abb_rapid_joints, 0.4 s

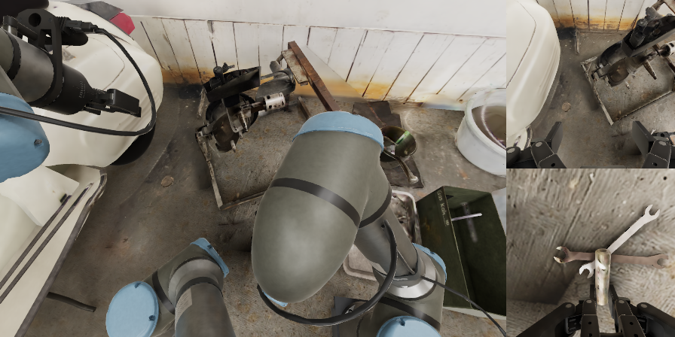R joints -22 -131 -141 1 95 61, 237 7 16, -6 -1 -100, 13 -99 0, 18. L joints -46 -53 -110 -85 72 41, 372 340 617, 49 2 -87, 0 -100 -2, 88. Camera 73 0 939, 49 10 -87, 11 -99 -5
T_ROB_R: MoveAbsJ [-21.8,-131.2,-141.3,0.7,94.8,60.5], vmax, fine, tool0;
T_ROB_R: g_MoveTo 17.8;
T_ROB_L: MoveAbsJ [-45.5,-53.2,-109.7,-85.3,72.1,40.7], vmax, fine, tool0;
T_ROB_L: g_MoveTo 87.6;

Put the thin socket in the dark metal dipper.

T_ROB_R: MoveAbsJ [-21.8,-130.7,-141.3,0.3,94.8,60.5], vmax, fine, tool0;
T_ROB_R: g_MoveTo 0.0;
